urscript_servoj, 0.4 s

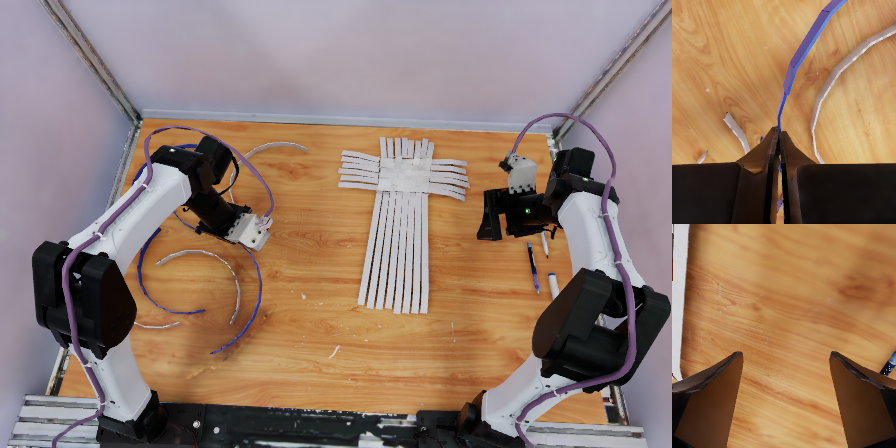R joints -19 112 88 -51 -23 -30, 391 -385 83, 35 30 -89, 28 -94 -21, 70. L joints -15 118 97 -74 20 102, 362 184 81, -17 -31 -94, -90 43 2, 1. Camera 49 -48 855, 41 1 -91, 2 -100 0
servoj([-0.3390, 1.9576, 1.5288, -0.8893, -0.4083, -0.5241]) # right
rq_move(51) # right
servoj([-0.2554, 2.0590, 1.6962, -1.2885, 0.3423, 1.7804]) # left
rq_move(252) # left

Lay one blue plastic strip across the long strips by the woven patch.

servoj([-0.2401, 1.8311, 1.4170, -0.8378, -0.5426, -0.5320]) # right
rq_move(52) # right
servoj([-0.1886, 1.9209, 1.6329, -1.2061, 0.4561, 1.7054]) # left
rq_move(255) # left
